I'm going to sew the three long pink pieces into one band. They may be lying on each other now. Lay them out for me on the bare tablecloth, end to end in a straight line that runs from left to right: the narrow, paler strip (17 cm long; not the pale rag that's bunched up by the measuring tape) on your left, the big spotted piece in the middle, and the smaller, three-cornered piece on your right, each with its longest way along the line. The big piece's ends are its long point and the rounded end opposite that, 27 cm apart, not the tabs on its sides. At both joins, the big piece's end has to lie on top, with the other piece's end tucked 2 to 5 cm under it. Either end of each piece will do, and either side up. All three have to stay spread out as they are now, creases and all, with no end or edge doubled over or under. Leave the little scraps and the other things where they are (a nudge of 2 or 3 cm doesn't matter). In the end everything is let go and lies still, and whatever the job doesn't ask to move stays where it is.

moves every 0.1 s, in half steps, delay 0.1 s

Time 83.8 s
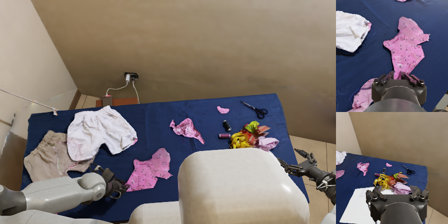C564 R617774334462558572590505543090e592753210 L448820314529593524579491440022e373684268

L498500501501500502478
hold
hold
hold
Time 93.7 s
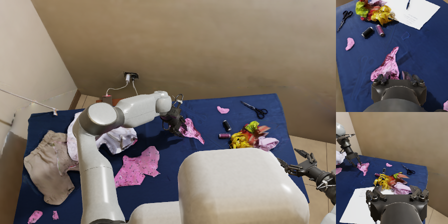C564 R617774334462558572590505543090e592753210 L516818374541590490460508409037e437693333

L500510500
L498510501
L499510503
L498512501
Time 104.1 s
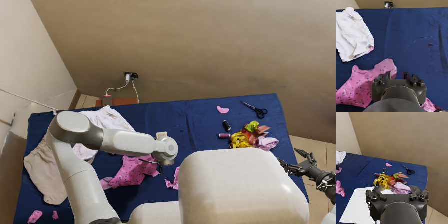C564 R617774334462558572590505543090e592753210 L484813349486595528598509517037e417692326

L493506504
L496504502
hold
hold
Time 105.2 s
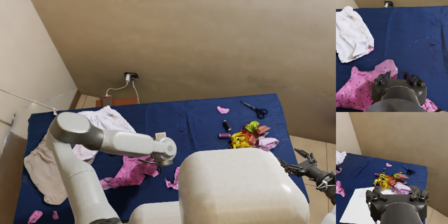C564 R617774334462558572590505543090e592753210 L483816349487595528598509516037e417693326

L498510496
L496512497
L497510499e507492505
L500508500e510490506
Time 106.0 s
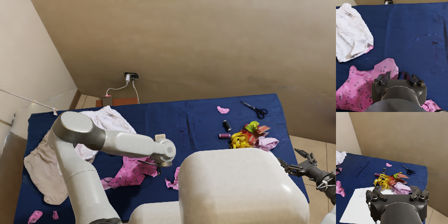C564 R617774334462558572590505543090e592753210 L482819349487595528598509516037e419693326

L500508500
L500500500
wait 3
L500502500
hold
L500504500500500500462
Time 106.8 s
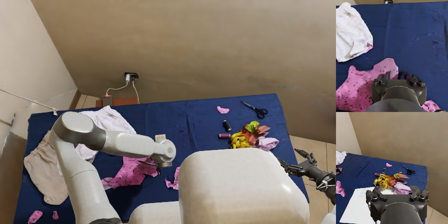C564 R617774334462558572590505543090e592753210 L482820349487595528598509516038e419693326

L500502500500500500462
L502502499500500500474
L501502497500500500491
L501502497500500500491
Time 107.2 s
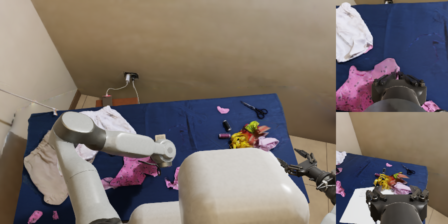C564 R617774334462558572590505543090e592753210 L482820349487595528598509516010e419693326

L499502498500500500491
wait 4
L499494498
L499486498
L503472494500504500491
L506460490500506500491
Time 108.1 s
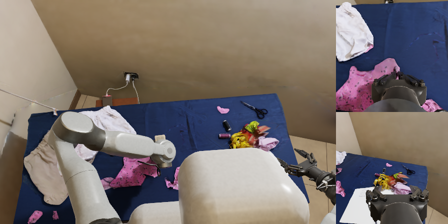C564 R617774334462558572590505543090e592753210 L482818348487595528598509515010e418692326

L514460472500514500491
L521466459500522500491
L526478443500528500491
L527488437500532500491
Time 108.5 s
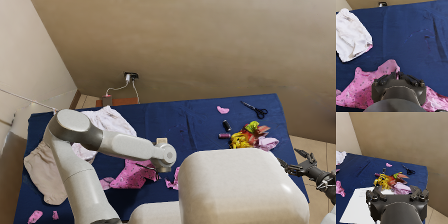C564 R617774334462558572590505543090e592753210 L485812341491595530600509502010e418688327

L525494429499532498491
L525496429499532498491
L523496429500532500491
L520496432500530500491
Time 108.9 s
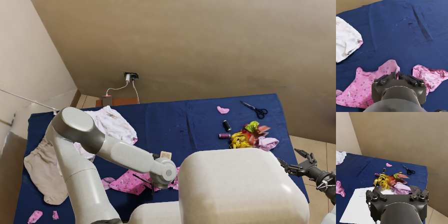C564 R617774334462558572590505543090e592753210 L490811327498595531597509479010e421687328

L510498456498518501491
L508500464500514500491
L509500466502516499491
L508502459498516501491
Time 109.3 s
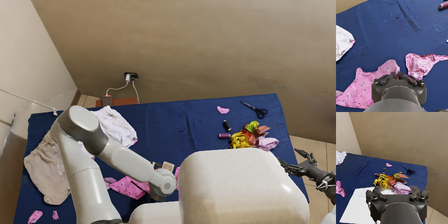C564 R617774334462558572590505543090e592753210 L492812318502595531594509466010e424688329

L507500476500512500491
L508506485500508500491
L506510485500506500491
L506510490
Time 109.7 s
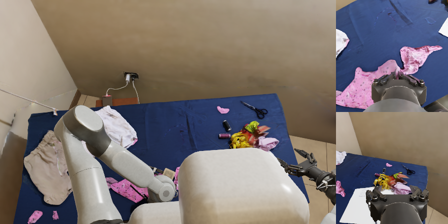C564 R617774334462558572590505543090e592753210 L493813313504595530591509460010e426689330

L503508494500504500491
L504508498
L504508500
L504510503
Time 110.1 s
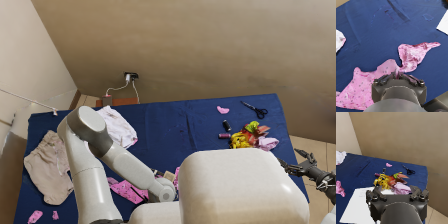C564 R617774334462558572590505543090e592753210 L494815311505595530591509458010e428691331

L505510504
L503506505
L503502505
L503500505
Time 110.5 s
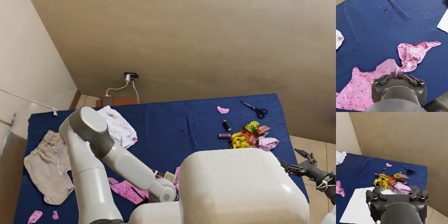C564 R617774334462558572590505543090e592753210 L494816312505595530591509458010e428692331

L502498504
L504498503
L504498503
L502498504
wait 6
L502498499500502500491
L504498498500504500491
L505498497500508500491
L507500496500510500491
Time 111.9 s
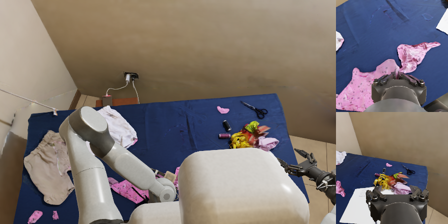C564 R617774334462558572590505543090e592753210 L495816312506595530589509456010e429691331

L503504496500508500491
L502506495
L498506496
L499504498
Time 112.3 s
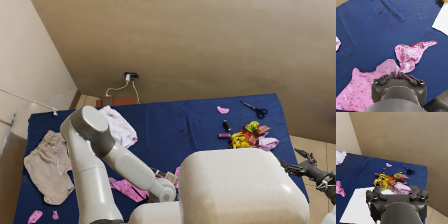C564 R617774334462558572590505543090e592753210 L496816312507595530588508453010e429691331

L497502499
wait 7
L500502500500502500514
L500502500500502500513
L500500500500500500510
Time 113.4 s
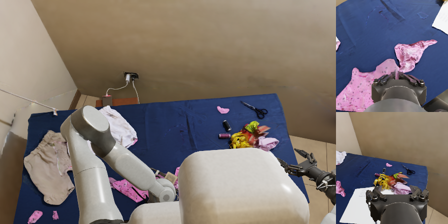C564 R617774334462558572590505543090e592753210 L495817312507595530588509452019e430691331

hold
hold
hold
hold
L500498500500500500517
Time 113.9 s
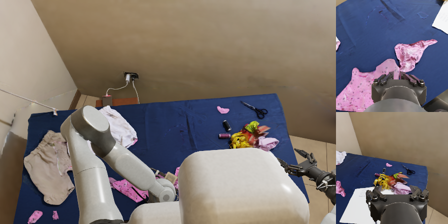C564 R617774334462558572590505543090e592753210 L495817312507595530588509452021e429691331

L500498500500500500517
L500486500500500500512
L500474500
L495458498
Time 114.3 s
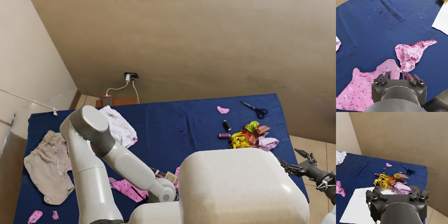C564 R617774334462558572590505543090e592753210 L495814312507595530588509453037e428689331

L487448493
L467444486e447460478
L450444479e433456468
L438448474
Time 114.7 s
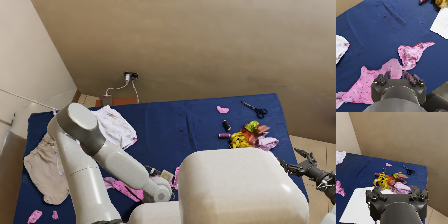C564 R617774334462558572590505543090e592753210 L489803310507595531588509453038e420681327

L436450471
L451464477
L468476483
L485488492
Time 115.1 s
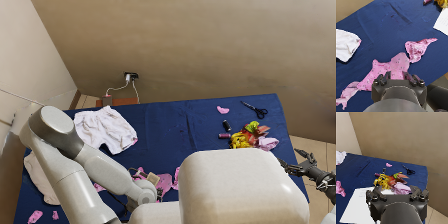C564 R617774334462558572590505543090e592753210 L479796306507595530588509453038e410672321

L494496494
hold
hold
hold
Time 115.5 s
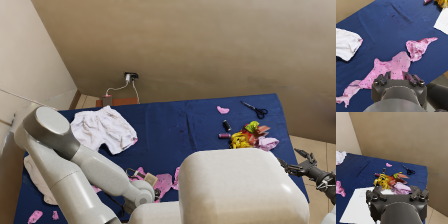C564 R617774334462558572590505543090e592753210 L478795306507595530588509453038e408671320

hold
hold
hold
hold
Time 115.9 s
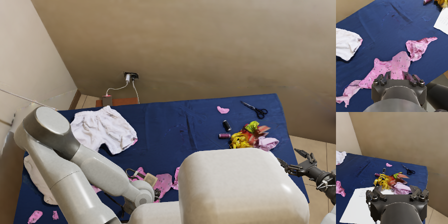C564 R617774334462558572590505543090e592753210 L478795306507595530588509452038e408671320

hold
hold
hold
hold
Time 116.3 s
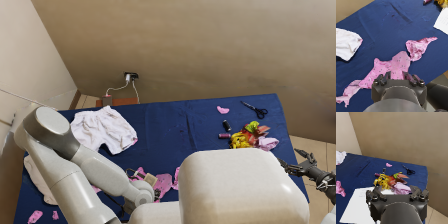C564 R617774334462558572590505543090e592753210 L478795306507595530588509452038e408671320

hold
hold
hold
hold
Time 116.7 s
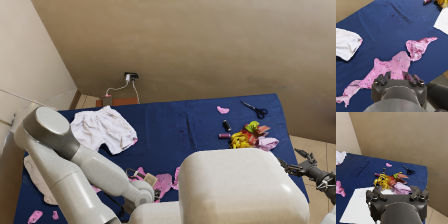C564 R617774334462558572590505543090e592753210 L478795306507595530588509452038e408671320

done
